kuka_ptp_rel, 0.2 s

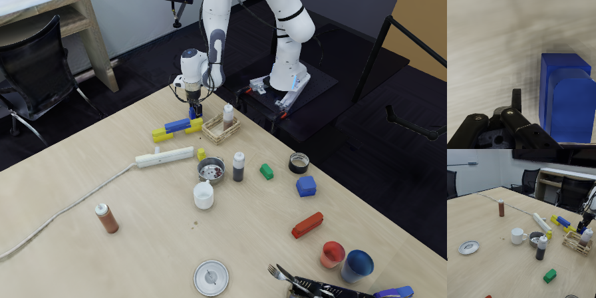R joints -24 35 -1 -137 5 173 -18, 428 -200 25, 0 1 -100, 22 98 1, 66. Camera 1091 795 1122, -42 -49 -76, -76 65 0

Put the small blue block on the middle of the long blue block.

GRIP(25.7)
